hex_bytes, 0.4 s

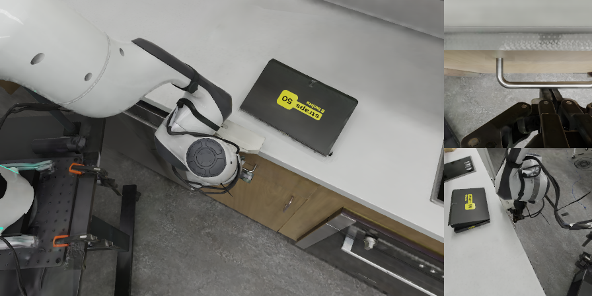R 28 775 309, 17 94 31, 88 -1 -48, 0. Camera 658, -1 90 44, 100 1 0

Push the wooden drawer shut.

8337FF812800800800FFE
